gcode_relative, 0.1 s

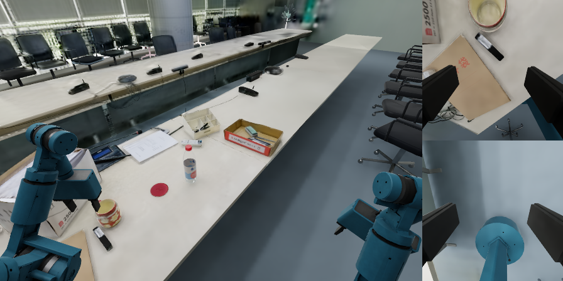R 379 -423 204, 24 0 -97, -68 -72 -17, 72. L 476 422 226, 3 1 -100, 2 -100 -1, 72. Base. Camera 58 1 797, 82 0 -58, 0 -100 0

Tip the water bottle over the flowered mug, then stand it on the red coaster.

M100 (base) 4.4 -2.2 0.0
